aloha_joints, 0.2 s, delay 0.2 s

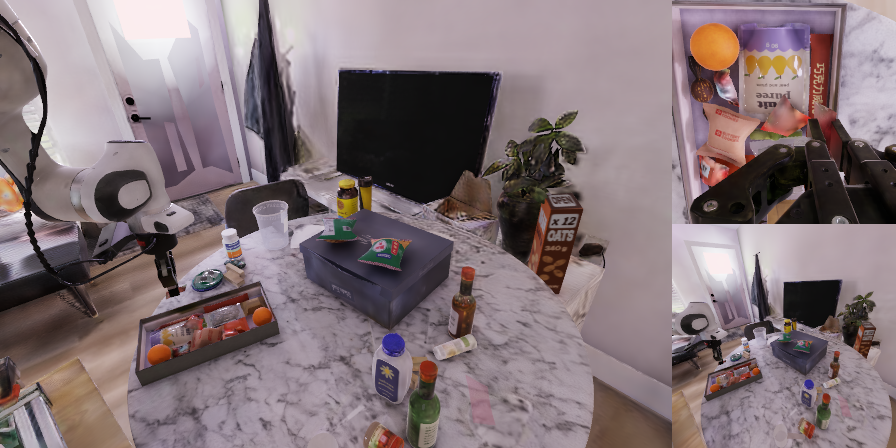R joints 52 16 -13 -145 10 158 54, 350 276 113, -5 -1 -100, 41 91 -3, 12. Camera 150 -427 588, 66 59 -47, 64 -76 -6
[0.908, 0.274, -0.222, -2.525, 0.182, 2.754, 0.935, 0.13]

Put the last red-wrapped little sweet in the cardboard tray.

[0.895, 0.400, -0.109, -2.614, 0.222, 3.025, 0.917, 0.00]
